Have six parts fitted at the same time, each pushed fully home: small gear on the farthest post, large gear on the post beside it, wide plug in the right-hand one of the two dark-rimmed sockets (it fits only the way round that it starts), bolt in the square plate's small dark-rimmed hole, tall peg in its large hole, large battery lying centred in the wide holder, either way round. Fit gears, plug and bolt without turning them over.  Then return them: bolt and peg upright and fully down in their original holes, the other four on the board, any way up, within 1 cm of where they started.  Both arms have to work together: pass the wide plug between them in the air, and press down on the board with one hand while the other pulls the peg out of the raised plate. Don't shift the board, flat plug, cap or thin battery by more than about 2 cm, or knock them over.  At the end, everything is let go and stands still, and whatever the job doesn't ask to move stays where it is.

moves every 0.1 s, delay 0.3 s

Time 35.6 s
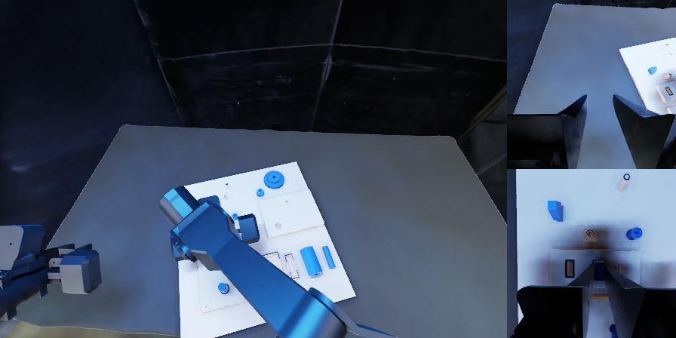C555 R473636293492594533598500522009 L409604279501575566600500497031

hold
hold
hold
hold
R500492499
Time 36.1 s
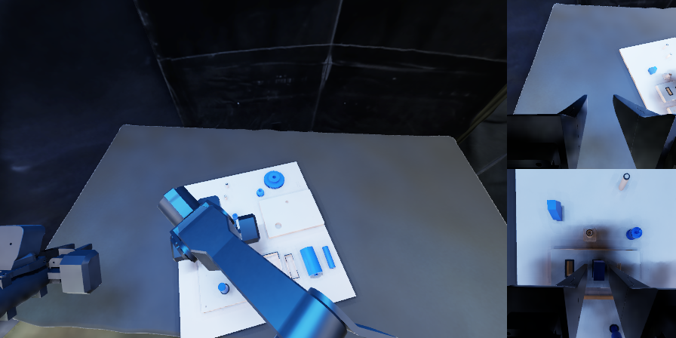C555 R473636293493594533598500522025 L409604279501575566600500497031

R500484500
R504475508501499501512
R509472516501497501512
R511475518501497501500
R509479515502498501500
R504489508
R501496503
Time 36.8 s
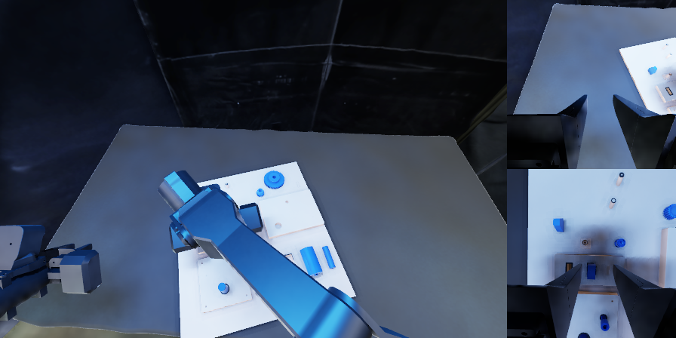C555 R475628295491594534597500524039 L409604279501575566600500497031

hold
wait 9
R503502506500499501500
R513507522502496502500
R528513540505493502500
R540517551508491502500
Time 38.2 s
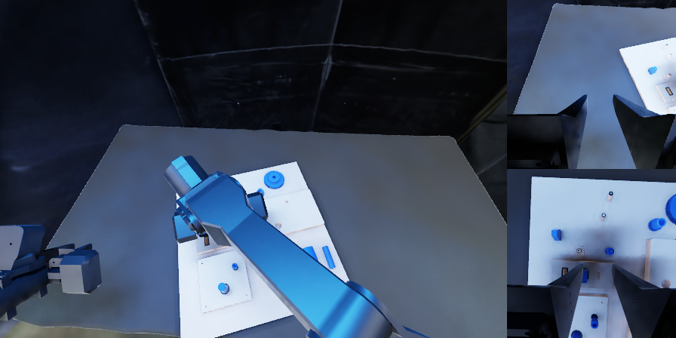C555 R477623299490593535597501525036 L409604279502575566600500497031

R546517552510491502500
R542514543509492501500
R529509527506495500500
R512504510503497500500
R502501501
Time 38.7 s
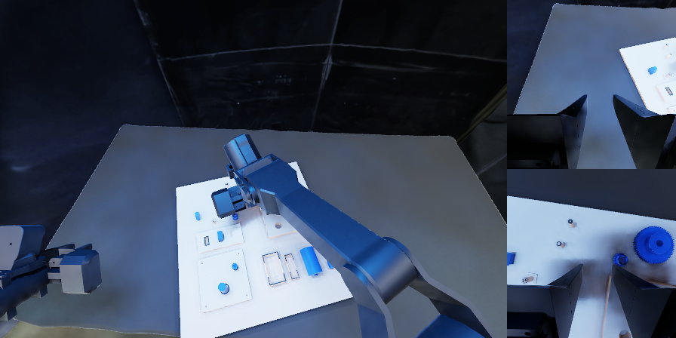C555 R491629318482589542593502536036 L409604279502575566600500497031

hold
hold
hold
hold
R500504500500501499500
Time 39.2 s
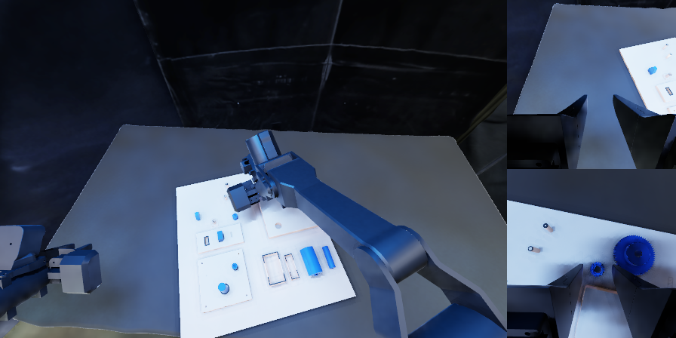C555 R499631324479587546591500541036 L409604279502575566600500497031

R499509500
R499511500
R500511500
R500507500
R501505501
R501503500499500500464
R500501500499500500464
R501500501500500500479
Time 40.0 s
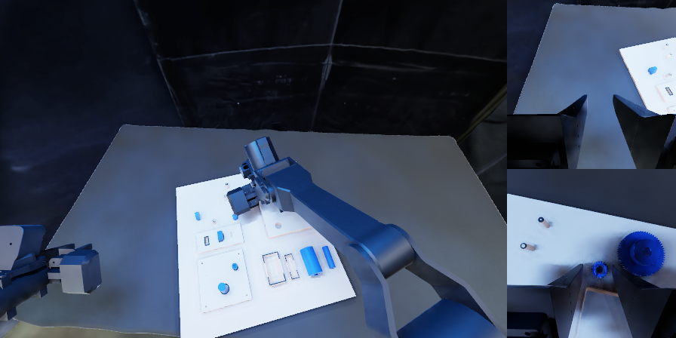C555 R498635324480587546591499541036 L409604279502575566600500497031

R501501501500500500489
R500501500500500500489
R500500500500500500489
R497492501
R494483502
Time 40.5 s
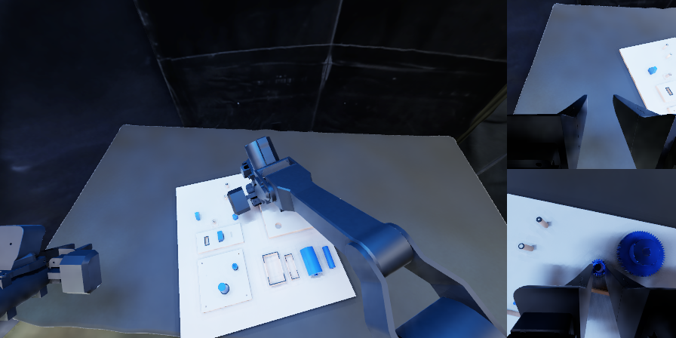C555 R499636324480587545591499541012 L409604279502575566600500497031

R484473506500498500490
R476469508500496500490
R478473508501496500490
R483480506
R492490504
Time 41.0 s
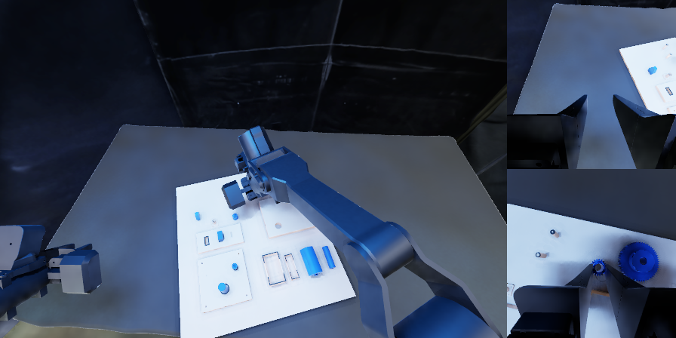C555 R494628326480587545591499543012 L409604279502575566600500497031

R497497501
hold
hold
hold
hold
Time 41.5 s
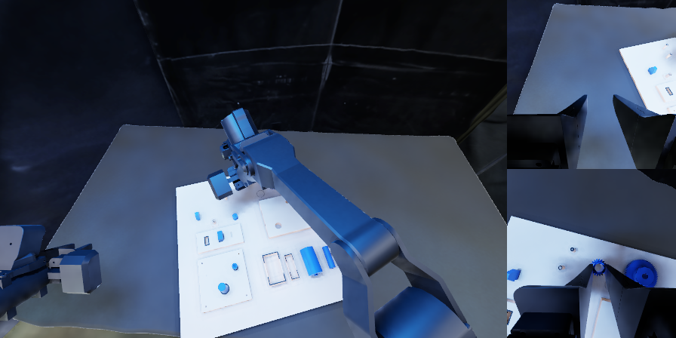C555 R489622328478587544589499545012 L409604279502575566600500497031

R485507503500497501490
R458520506500493501490
R451524505500492500490
R472514501500495500490
R494504501
R502499502
hold
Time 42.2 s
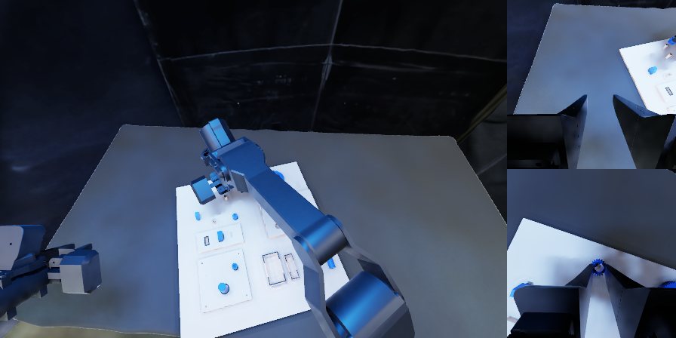C555 R475629330474587542585500552012 L409604279502575566600500497031

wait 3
R500501500
R499504500
R499505500
R499505499
R500505499
R500504500
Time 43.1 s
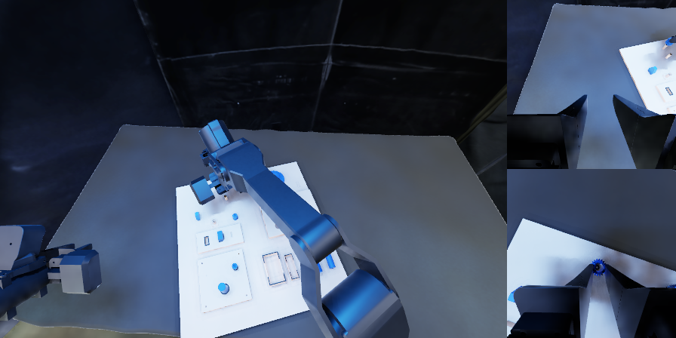C555 R475630330474587543585500552012 L409604279502575566600500497031

R500503500
R500504500
R500505500
R500505500
R500504500
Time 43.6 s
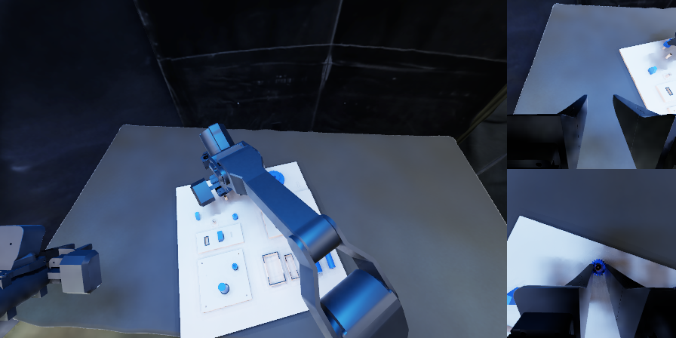C555 R475632330474587542585500552012 L409604279502575566600500497031

R500505500
R500505500
R499505499
R500505499
R500505500
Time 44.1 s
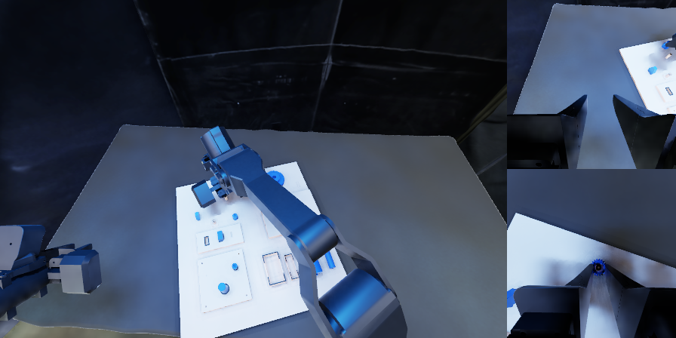C555 R475634330474587543585500552012 L409604279502575566600500497031

R500506500
R500504500
R500503500
R500503499
R500503499
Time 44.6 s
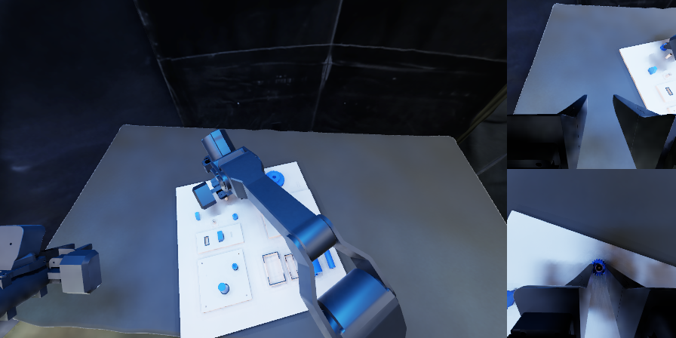C555 R475636330474586543585500552012 L409604279502575566600500497031

R500503499
R500503499
R500503499
R500502500
R500502499
R500500500
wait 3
R500501500500500500517
R500501500500500500517
R500501500500500500516
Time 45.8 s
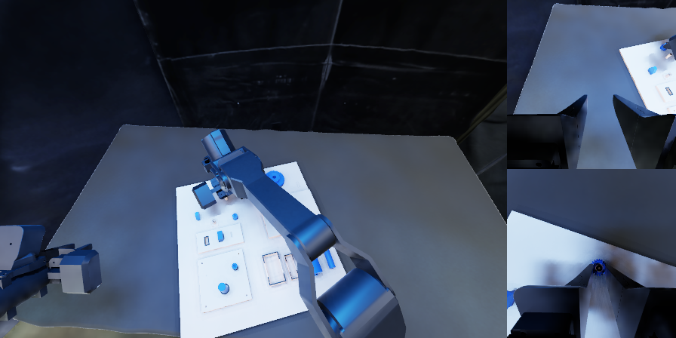C555 R475636330474587543585500552012 L409604279502575566600500497031

hold
R500497500
R500497500
hold
R501492500
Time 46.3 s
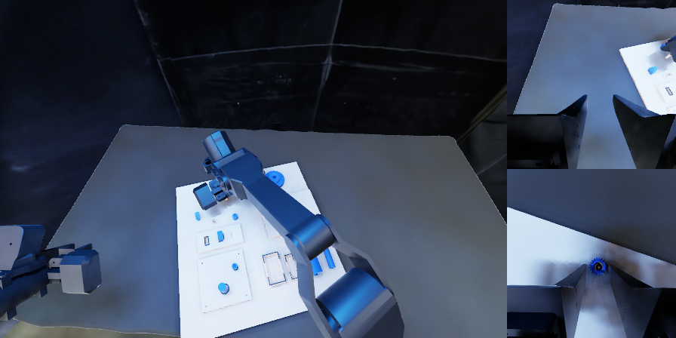C555 R475637330474587542585500552027 L409604279502575566600500497031

R501484500
R510476503499502500527
R520474505498504499527
R522479505498504499514
R518483504499503499500
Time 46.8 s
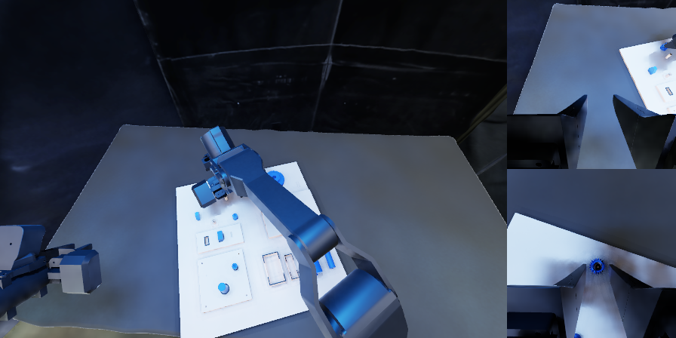C555 R475633330474587543586500552034 L409604279502575566600500497031

R508492502
R503497501
R500500500
hold
R527509506497506499500
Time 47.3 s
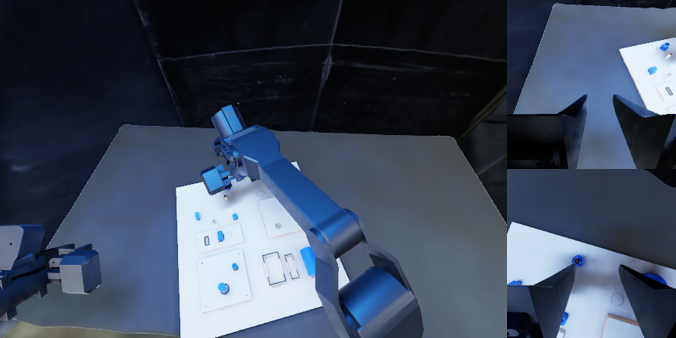C555 R483624332478588542588500548054 L409604279502575566600500497031

R578524513492515496500
R595527512491518496500
R555515505495511498500
R510502500
R494498499
R499498500
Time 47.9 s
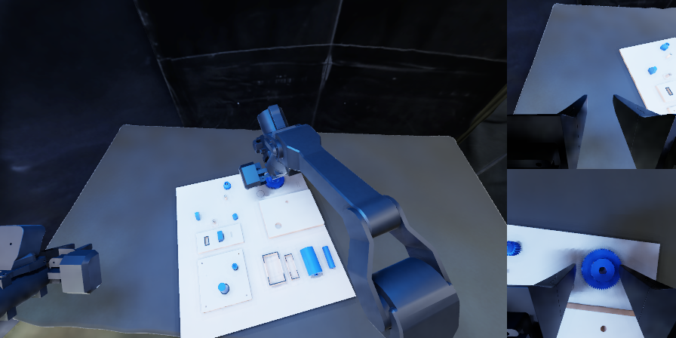C555 R510632336488592537595499531054 L409604279502575566600500497031

hold
hold
hold
hold
hold
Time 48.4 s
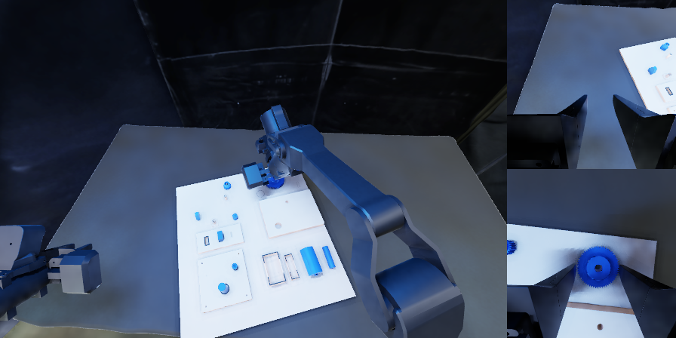C555 R509632335488592537595500531054 L409604279502575566600500497031

R500506500
R500512501
R500513500
R499509500
R500504500
R500502500500500500460
R500501500500500500460
R500501500500500500461
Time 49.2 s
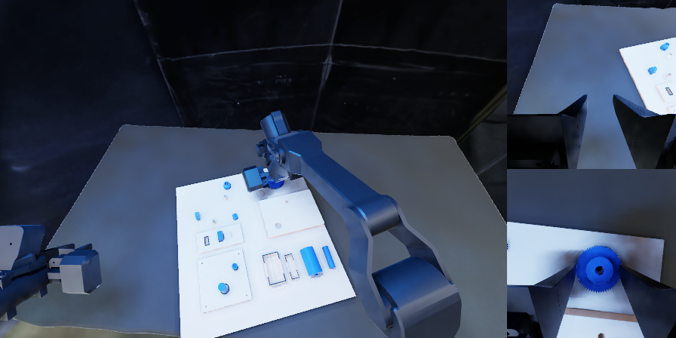C555 R509635335488592537595500531054 L409604279502575566600500497031

R500501500500500500473
R500501499500500500473
R500501499500500500473
R497493498500499500490
R493484497
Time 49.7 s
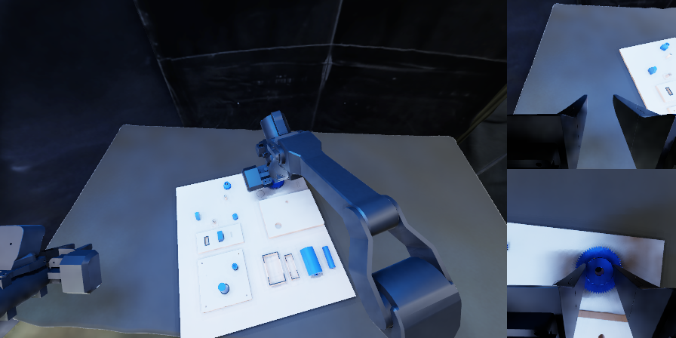C555 R509635336488592537595500531029 L409604279502575566600500497031

R483474495500496500490
R475468492501494500490
R477473492500495500490
R482479494500496500490
R491488497
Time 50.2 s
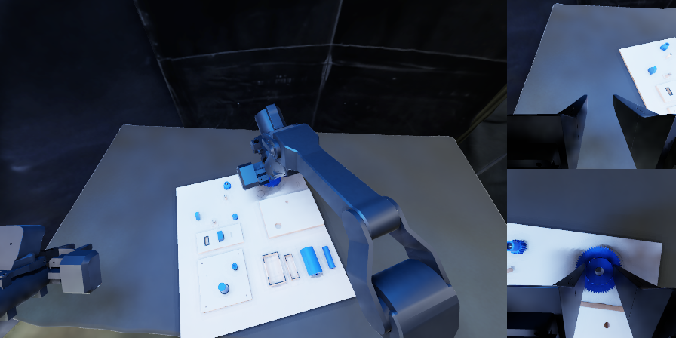C555 R507631335487592536594500533029 L409604279502575566600500497031

R496496499
hold
hold
hold
hold
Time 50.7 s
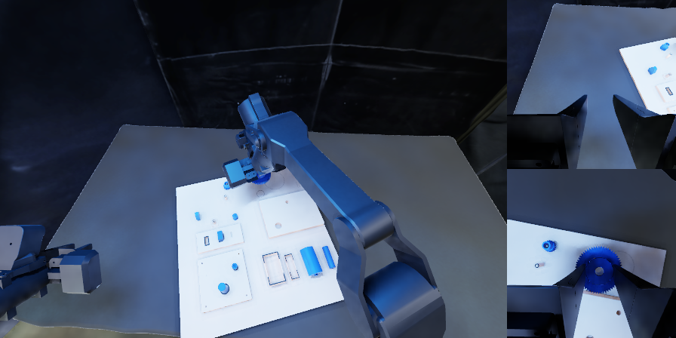C555 R499622332485592536592500539029 L409604279502575566600500497031

R474505491500495500490
R425517467500483500490
R411521457500480500490
R449514473500488500490
R491503495
R505499503
hold
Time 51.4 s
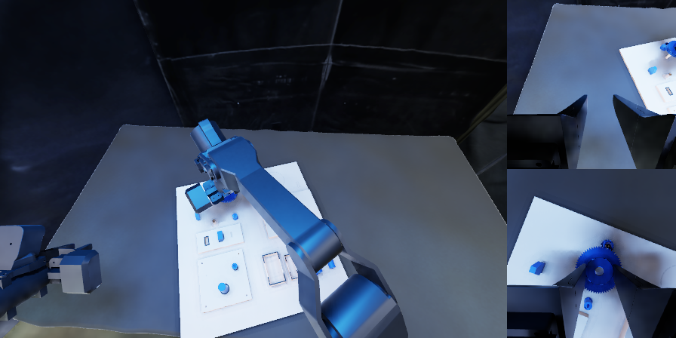C555 R474628321478592532583500556029 L409604279502575566600500497031

hold
hold
hold
hold
R500502500
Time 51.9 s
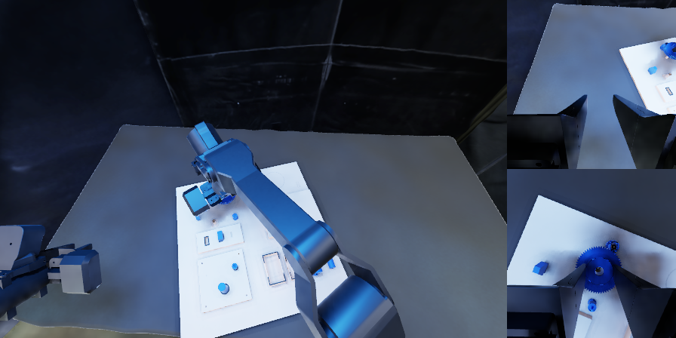C555 R474628321479592532583500556029 L409604279502575566600500497031

R500504500
R500505500
R500505500
R500506500
R500504500
R500504500
R500505500
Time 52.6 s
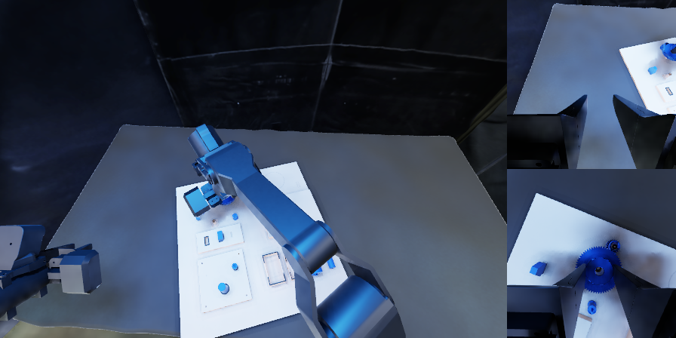C555 R474630321479592532583500556029 L409604279502575566600500497031

R500504500
R501504500
R501505500
R500505499
R500504499
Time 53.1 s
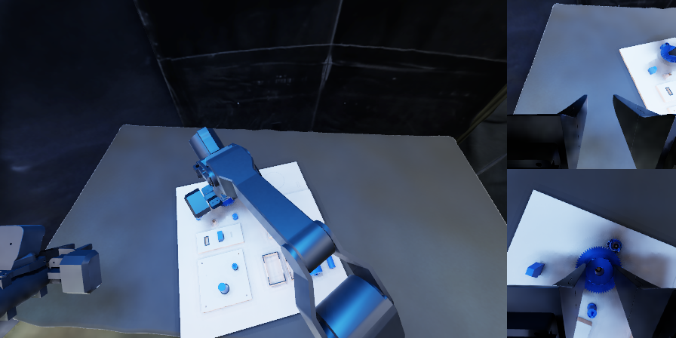C555 R474632321479592532583500556029 L409604279502575566600500497031

R500505500
R499505500
R500505500
R500505499
R500505500
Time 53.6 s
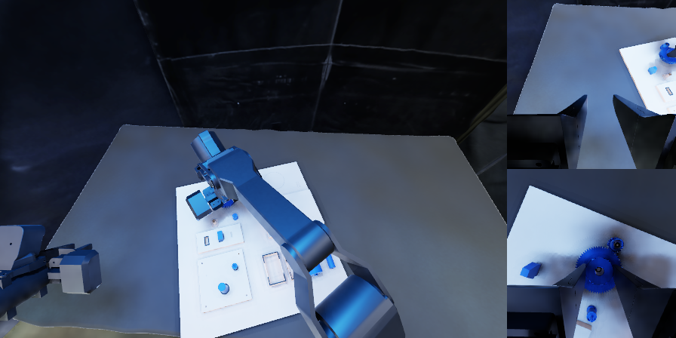C555 R474634321478592532583500556029 L409604279502575566600500497031

R500505500
R500505500
R500505500
R500505499
R500504499
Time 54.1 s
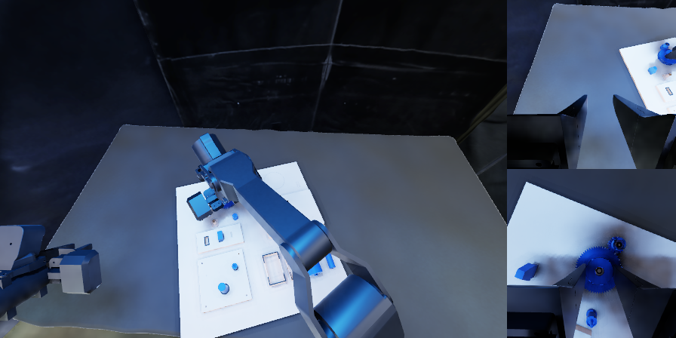C555 R474635321478592532583500556029 L409604279502575566600500497031

R500500500
R500500500
hold
hold
hold
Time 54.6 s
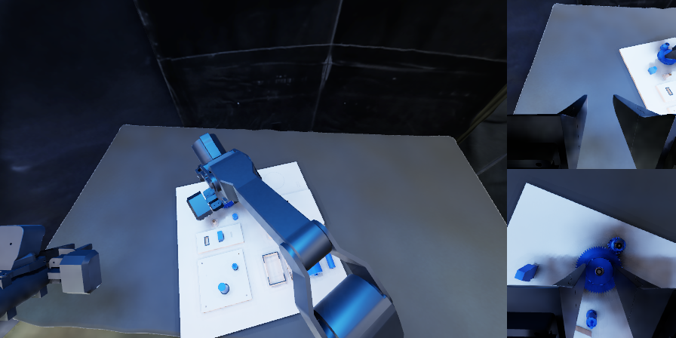C555 R474635321478592532583500556029 L409604279502575566600500497031

R500502500500500500519
R500501500501500500519
R500502499500500500518
hold
hold
hold
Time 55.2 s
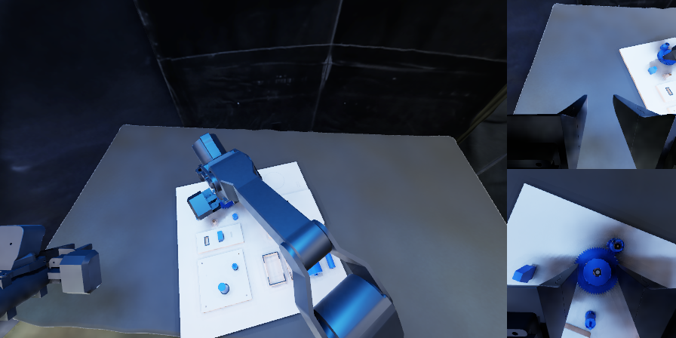C555 R474636321479592533583499556047 L409604279502575566600500497031

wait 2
R501491499
R503482499500499499500
R507481497500496498533
R510482496501493497533
R508490498501496498519
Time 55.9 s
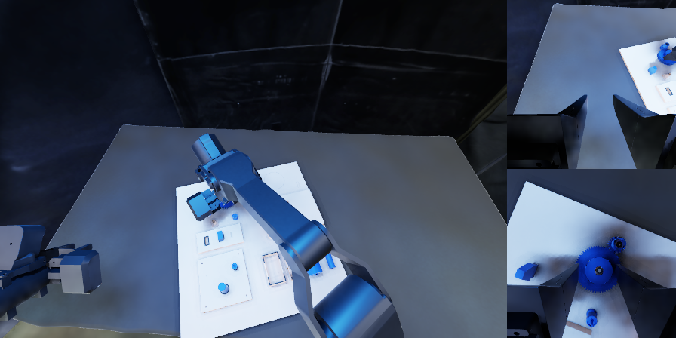C555 R474635321479592532583500556045 L409604279502575566600500497031

R503496500
R499498501
R499498500
R500498501
R500498501
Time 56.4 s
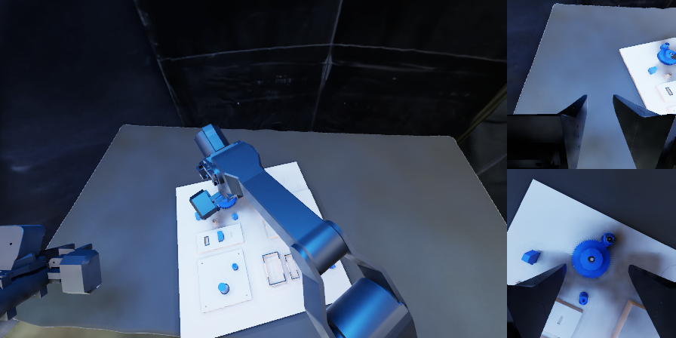C555 R477630320480593531579497561078 L409604279502575566600500497031

R500498501
R499499500
hold
hold
R502499499500499499500
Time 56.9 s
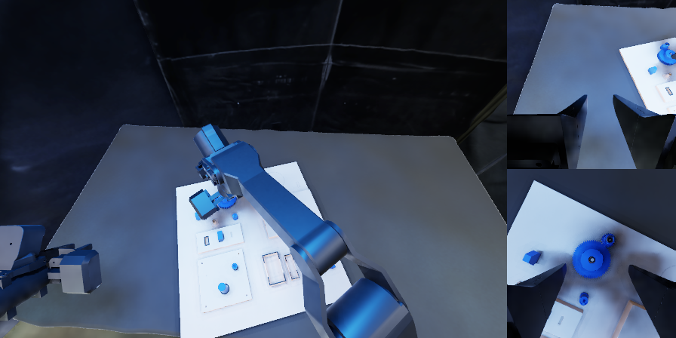C555 R477629320480593531579497561078 L409604279502575566600500497031

R506499497500497498500
R512499495500493496500
R518499492500490494500
R523498489499487493500
R527498485499485492500
R531499482499483491500
R534499478498481490500
R536499476497479490500
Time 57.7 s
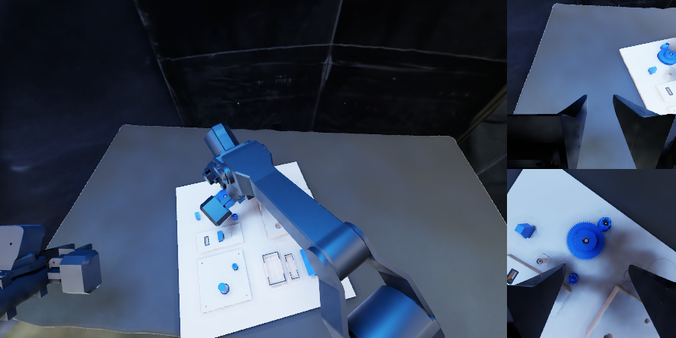C555 R485628316483595528569491572078 L409604279502575566600500497031

R538500473497478490500
R538501470497477491500
R537501469496477491500
R535502467495477492500
R533502466495478493500
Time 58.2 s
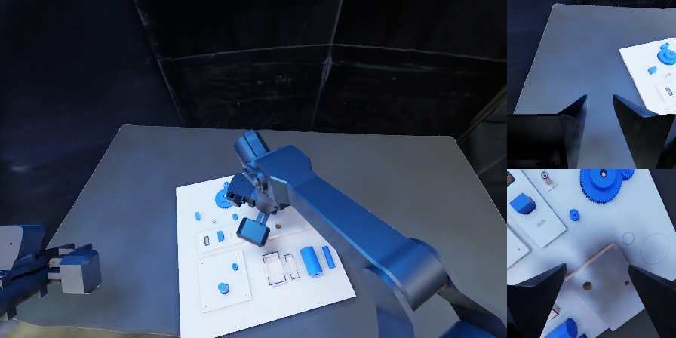C555 R502627304490598518538487592078 L409604279502575566600500497031

R531503467495479494500
R528503469495481495500
R524504471495483496500
R521503473496485497500
R516503478497487498500
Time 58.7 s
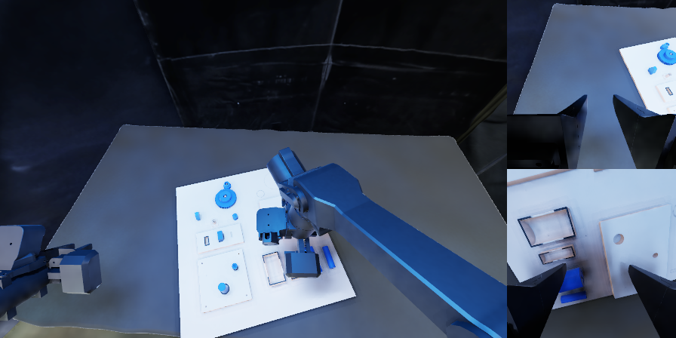C555 R518627288496600507499493600078 L409604279502575566600500497031

R512502484497491499500
R507501491498495499500
R502500496
hold
hold
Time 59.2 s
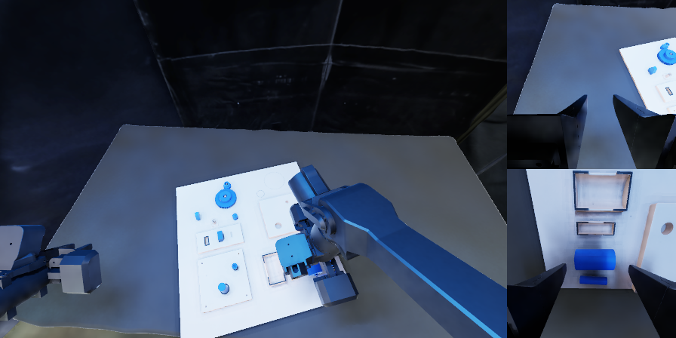C555 R527628277499600500478500597078 L409604279502575566600500497031

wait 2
R501506500
R501512499501499501500
R500510499
R500509500
R500509501
R500508500
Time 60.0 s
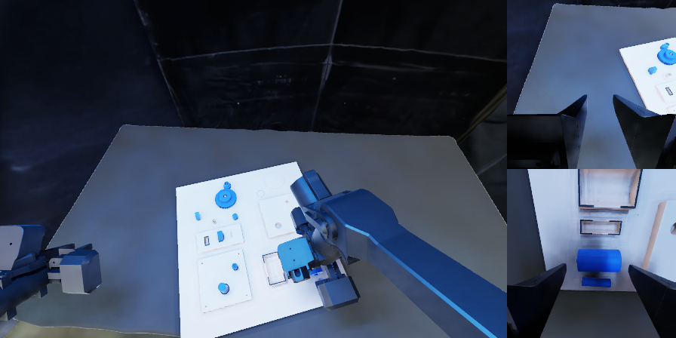C555 R527631276498600501476499597078 L409604279502575566600500497031

R499505500
R500503499499500500460
R500502499499500500460
R500500500500500500460
R499500500500500500460
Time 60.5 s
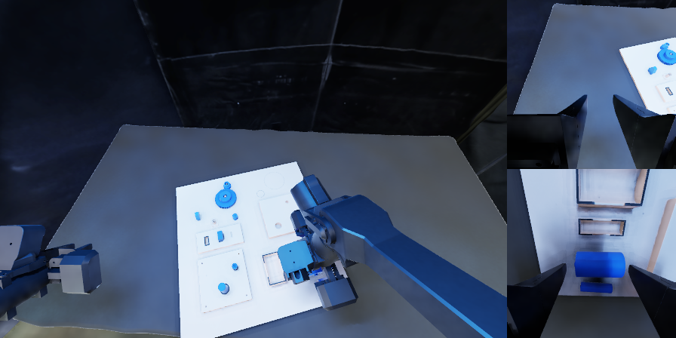C555 R527634276498600501476499597078 L409604279502575566600500497031

R499501500500500500460
R500500500500500500460
R497492500
R495484499
R486474499
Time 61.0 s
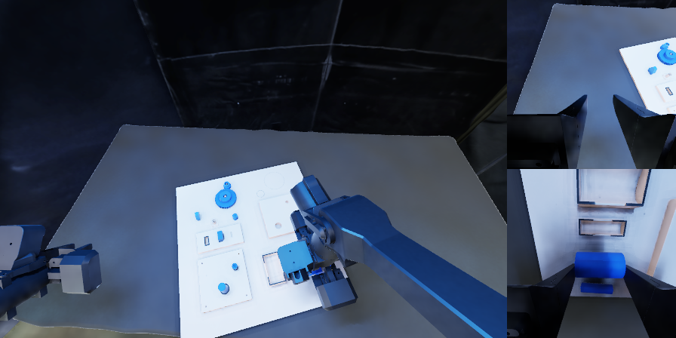C555 R527634276498600500476499597053 L409604279502575566600500497031

R480470498
R480473499
R485479499
R493489500
R497496500
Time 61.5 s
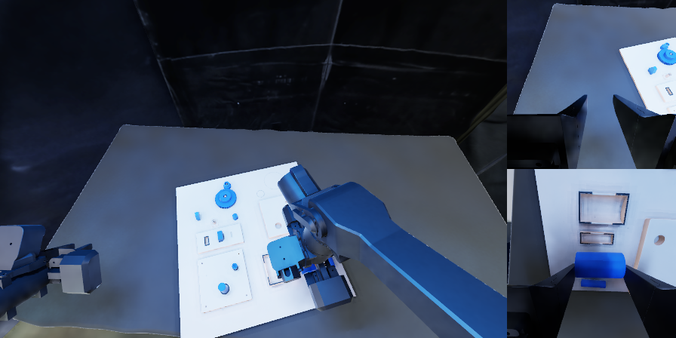C555 R522625276498600500476499597053 L409604279502575566600500497031

hold
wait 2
R487507499
R461520493500501500490
R454524489
R474514493
